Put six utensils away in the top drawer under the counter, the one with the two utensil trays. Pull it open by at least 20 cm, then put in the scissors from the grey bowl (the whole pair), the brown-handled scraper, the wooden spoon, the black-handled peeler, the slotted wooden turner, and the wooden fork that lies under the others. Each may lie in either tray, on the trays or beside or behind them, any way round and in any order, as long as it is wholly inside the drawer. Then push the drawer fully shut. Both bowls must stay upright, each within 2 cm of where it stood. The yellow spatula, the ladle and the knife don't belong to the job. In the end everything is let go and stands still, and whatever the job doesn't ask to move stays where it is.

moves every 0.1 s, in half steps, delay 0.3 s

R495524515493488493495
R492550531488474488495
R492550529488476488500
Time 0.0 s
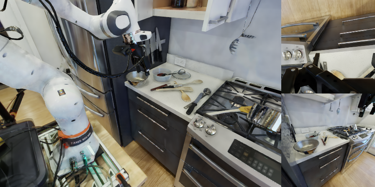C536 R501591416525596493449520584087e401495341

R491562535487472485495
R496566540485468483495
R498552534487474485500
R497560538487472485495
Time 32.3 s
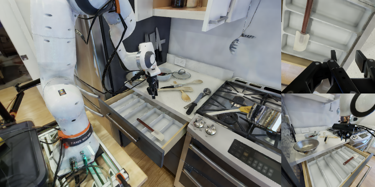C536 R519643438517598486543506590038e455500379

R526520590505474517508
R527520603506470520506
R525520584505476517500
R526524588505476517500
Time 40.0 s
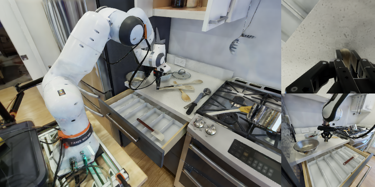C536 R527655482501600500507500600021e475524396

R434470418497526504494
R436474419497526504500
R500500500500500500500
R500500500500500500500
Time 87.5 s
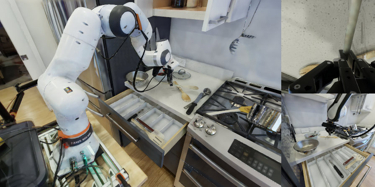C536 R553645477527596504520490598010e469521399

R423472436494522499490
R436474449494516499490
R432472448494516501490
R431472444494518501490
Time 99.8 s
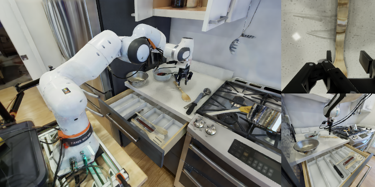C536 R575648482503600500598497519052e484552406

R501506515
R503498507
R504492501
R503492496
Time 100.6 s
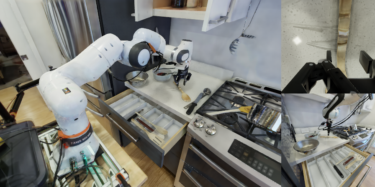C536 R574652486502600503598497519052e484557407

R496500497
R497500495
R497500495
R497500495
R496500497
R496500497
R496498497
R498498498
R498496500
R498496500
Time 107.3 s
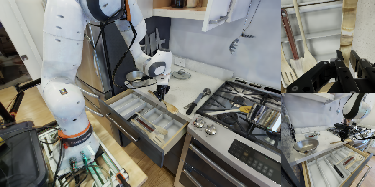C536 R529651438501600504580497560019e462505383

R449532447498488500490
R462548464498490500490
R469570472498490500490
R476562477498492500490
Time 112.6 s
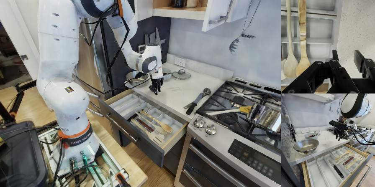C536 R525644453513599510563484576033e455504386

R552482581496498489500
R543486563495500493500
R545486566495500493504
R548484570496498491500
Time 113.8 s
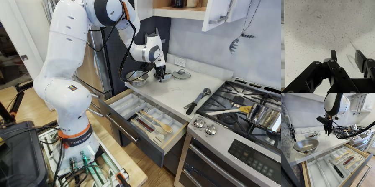C536 R535637484522597514556476579037e458513398

R555480584496498487500
R548484566496500489500
R550484569496500489500
R551484573496500489500
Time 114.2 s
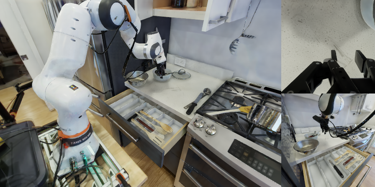C536 R539634495525596515553473580037e459517403

R557480584496500487500
R550484567496500489500
R552490571496500487500
R554494578497500485500
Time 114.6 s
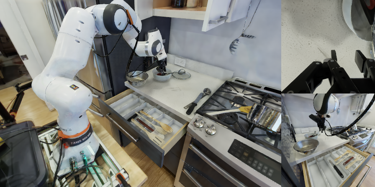C536 R542631505528594517550471581037e460522407

R556494582497500485500
R550496569496500487500
R548510558496502487505
R544520545496502487505
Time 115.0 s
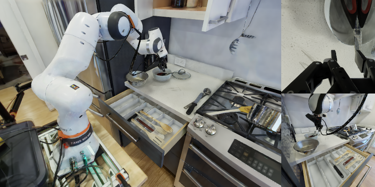C536 R546630516531593518547468582037e462529412

R544524537496502487500
R539522530496502489500
R536516525498502489500
R535510521498504489500
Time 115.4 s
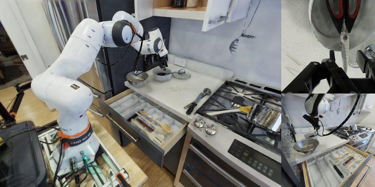C536 R548632524534592519544467583042e463538416

R533506519498504489500
R531504518498504491500
R531504518498504491500
R530504514498504491500
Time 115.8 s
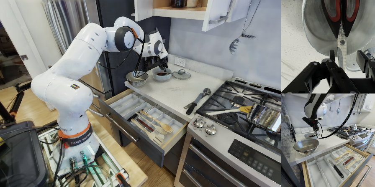C536 R550636527535591520542465584042e464544419

R529500510496504491500
R526496503495504493500
R524494501495504493500
R525492499497504493500
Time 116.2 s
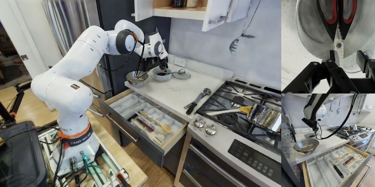C536 R551637530536591521541464584042e465548420

R523492498497504493500
R520492500497504495500
R514494501
R508496501
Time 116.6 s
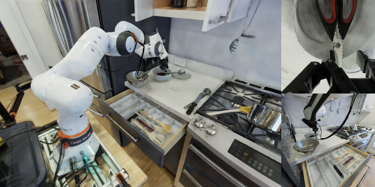C536 R552638530538591520541465584042e465549420

R504498501
hold
hold
hold
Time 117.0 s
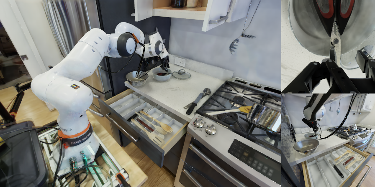C536 R554637530540590518542465584042e466551421

hold
hold
hold
R500512502494498497500
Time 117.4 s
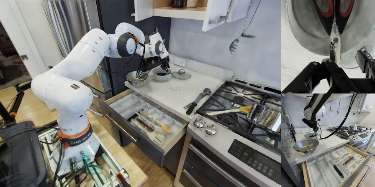C536 R554637530540590518542465584042e466552421

R502524502489498492500
R501536504491498492500
R501544506495498493500
R502546509
R508540512
R510528514
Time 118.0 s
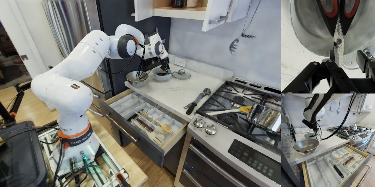C536 R554640530541590515541467585042e466554421

R509522516
R509518516
R510516514
R508514512500500498495
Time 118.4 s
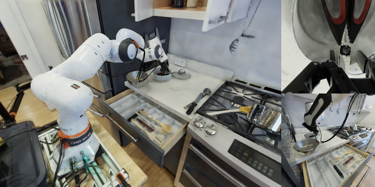C536 R554646530542590514540468586042e466559422

R509514508500500498495
R507510505500500498495
R505510505
R504506503
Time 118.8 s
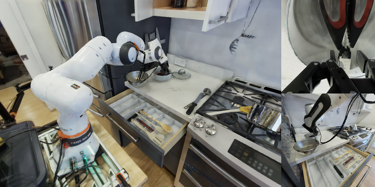C536 R555649531542590514540468586039e466563423

R502504502
R502502502502500498463
R502502502502500498463
R502502502502500498466
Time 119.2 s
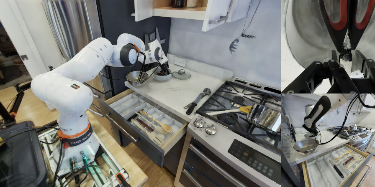C536 R555650531542589514540468586036e467565423

R502500502500500498475
R502500502502500498477
R502500502502500498477
R502500502502500500477
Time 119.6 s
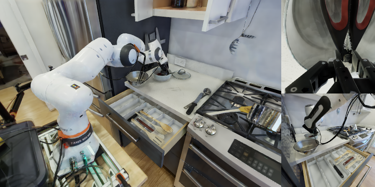C536 R555650531542589514540468586023e467565423

R500500502
hold
hold
hold
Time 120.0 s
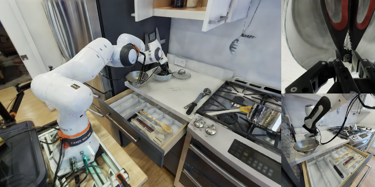C536 R556650531543589514540467586023e467565423

hold
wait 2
R498464502498496500490
R498430502496492501490
R491386494493486503490
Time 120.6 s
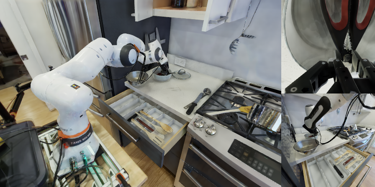C536 R556650531543589515540467585023e467564423

R481352484491480504490
R449354456484474509490
R416368429479466514490
R393414412477466516490
R380450402479466516490
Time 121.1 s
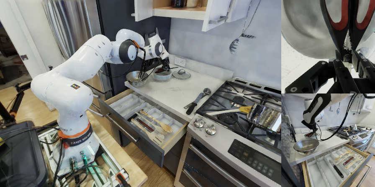C536 R557637534544588518534465588023e466558422

R377476399479466514490
R402490418484474509490
R406494419486474508490
R407494421487472506490
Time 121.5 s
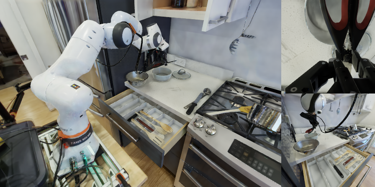C536 R548623527537591517523473594023e462538417

R400494418487468506490
R417488431489474504490
R416484429489474504490
R415484425487472502490
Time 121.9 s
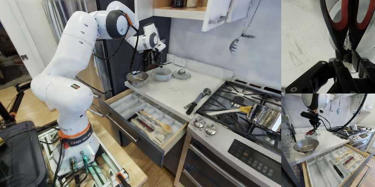C536 R537624518532594516514479597023e459526411

R407486419487468504490
R421486432489472502490
R420484430489472502490
R416484427489470502490
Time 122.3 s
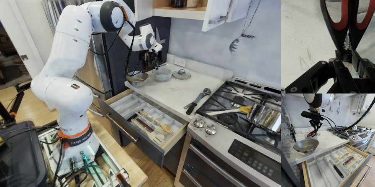C536 R527625511528595514505484599023e455518406

R409486422489468502490
R425484433492474500490
R424484430490472500490
R420484428490470500490
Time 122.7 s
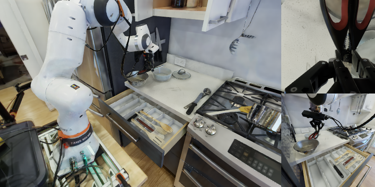C536 R517626504524596513495488599023e452512401

R411486422489468502490
R427486435492472500490
R425484433492472500490
R422484430489470502490
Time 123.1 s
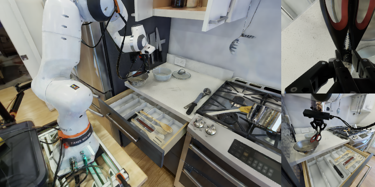C536 R508626497520597511485492598023e449507396

R413486422489468502490
R427486435491474502490
R424486430491474502490
R420486428491472502490
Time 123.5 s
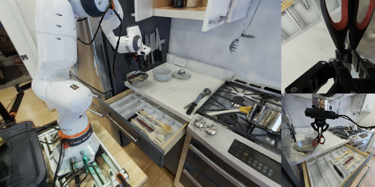C536 R499626490518598509474495596023e446503391

R411488422489470504490
R427486433491476502490
R428488431491474502490
R424490427491472502490
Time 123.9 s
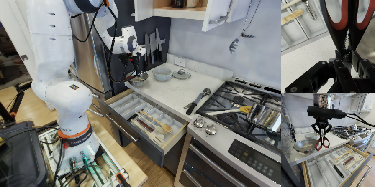C536 R489627483515599507464499593023e442499386

R415496421489468504490
R431492434491474502490
R435508437491474502490
R437524437489472502490
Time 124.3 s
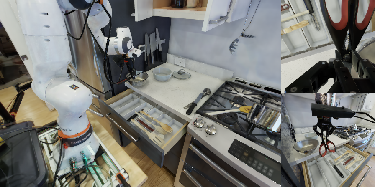C536 R480628476512599505455501589023e439496381

R434536439489470502490
R444556451491472502490
R458570464493476503490
R472572476494478501490
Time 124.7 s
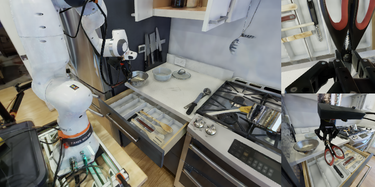C536 R471631469509600502446503584023e436495378

R486584489494480501490
R496590499494480499490
R502584502496484499490
R507586507496486499490
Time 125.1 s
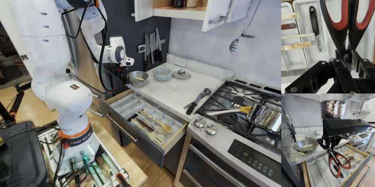C536 R466640464507600500439504579023e437496381

R508588514496486499490
R507580516496488497490
R505586517496488497490
R501590518496490497490
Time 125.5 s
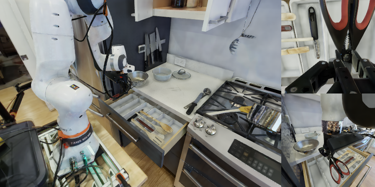C536 R466653463506600499435505576023e443501390

R499588518496490497490
R497592516496490497490
R495596513498492498490
R495594513498492498490
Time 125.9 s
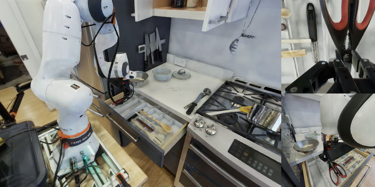C536 R468666464506600497433506574023e448509399

R494572511498494498490
R494562511500494498490
R492550511500494498490
R492544511500494498490
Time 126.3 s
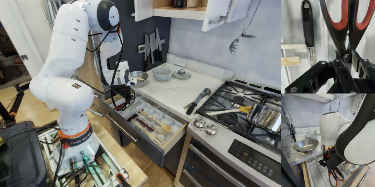C536 R469679465506600497432506573023e451518408

R488540508500494498490
R486536508
R485534505
R483530505
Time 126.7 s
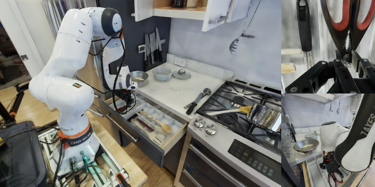C536 R470687465506600497432506573023e452524413

R481528504
R481528504
R479528504
R479520502498494500490
